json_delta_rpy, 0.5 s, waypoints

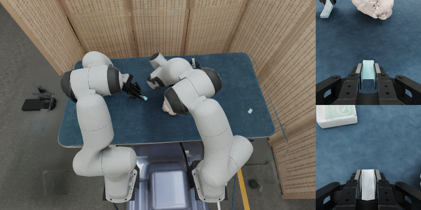R 537 -104 37, -17 -48 -86, -95 32 0, 18. L 493 152 43, -23 -74 -64, -96 28 1, 16. Camera -148 20 1126, 46 1 -89, 0 -100 -2

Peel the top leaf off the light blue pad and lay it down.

{"right": {"position": {"x": 4.8, "y": 1.0, "z": -10.5}, "rotation": {"roll": 0.1, "pitch": -0.2, "yaw": 0.0}, "grip": 0.00}, "left": {"position": {"x": 2.9, "y": 1.1, "z": -8.4}, "rotation": {"roll": 0.6, "pitch": -0.4, "yaw": 0.8}, "grip": 0.21}}
